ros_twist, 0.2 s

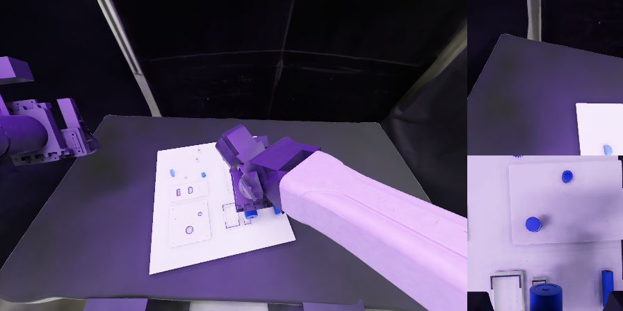R 262 -59 81, 32 5 -94, 16 -99 0, 29. L 338 319 218, 73 15 -66, 21 -98 1, 73. Camera 121 -17 510, 57 0 -82, 1 -100 0

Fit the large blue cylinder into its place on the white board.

right_twist: {linear: {x: 0.000, y: 0.074, z: -0.018}, angular: {x: -0.04, y: 0.12, z: 0.08}}
right_gripper: {position: 0.000}
left_twist: {linear: {x: 0.000, y: 0.000, z: 0.000}, angular: {x: 0.00, y: 0.00, z: 0.00}}
left_gripper: {position: 0.073}
